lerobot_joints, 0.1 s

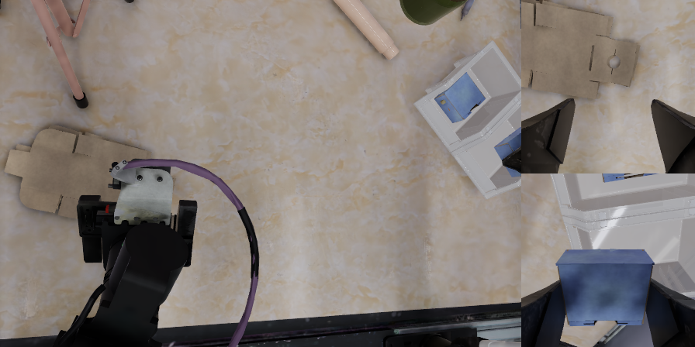R joints -19 109 97 -65 -15 -50, 379 -420 124, 28 18 -94, 54 -84 0, 72. L joints -23 64 46 -33 -12 -15, 270 226 119, 63 -3 -78, -5 -100 0, 80. Camera 302 199 703, 5 -24 -97, -1 -97 24
{"right_j1.pos": -19.2, "right_j2.pos": 109.0, "right_j3.pos": 97.2, "right_j4.pos": -65.3, "right_j5.pos": -15.0, "right_j6.pos": -50.3, "right_grip.pos": 79, "left_j1.pos": -22.8, "left_j2.pos": 64.2, "left_j3.pos": 45.7, "left_j4.pos": -33.5, "left_j5.pos": -12.2, "left_j6.pos": -15.1, "left_grip.pos": 88}

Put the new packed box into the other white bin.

{"right_j1.pos": -22.0, "right_j2.pos": 114.6, "right_j3.pos": 104.5, "right_j4.pos": -68.7, "right_j5.pos": -18.3, "right_j6.pos": -57.7, "right_grip.pos": 67, "left_j1.pos": -22.8, "left_j2.pos": 64.2, "left_j3.pos": 45.7, "left_j4.pos": -33.5, "left_j5.pos": -12.2, "left_j6.pos": -15.1, "left_grip.pos": 88}
